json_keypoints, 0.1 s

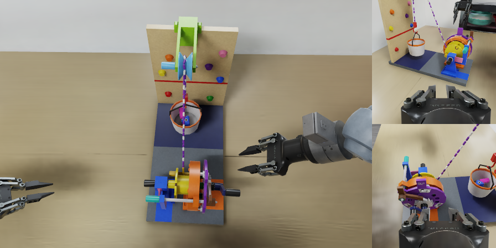R 403 -133 202, 8 66 -75, 99 -13 0, 36. L 343 331 178, 30 -84 -46, -94 -35 3, 21. Camera 152 1 913, 45 0 -90, 0 -100 0
{"right": {"points": [393.5, -212.1, 291.7, 375.5, -129.8, 201.7, 431.5, -137.1, 201.6]}, "left": {"points": [307.7, 431.6, 232.9, 324.0, 323.9, 178.5, 362.5, 338.1, 177.4]}}

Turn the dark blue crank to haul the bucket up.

{"right": {"points": [341.2, -236.7, 266.1, 317.7, -150.3, 181.6, 373.4, -153.1, 181.6]}, "left": {"points": [307.7, 431.8, 232.9, 324.4, 324.4, 178.2, 361.7, 338.1, 177.2]}}
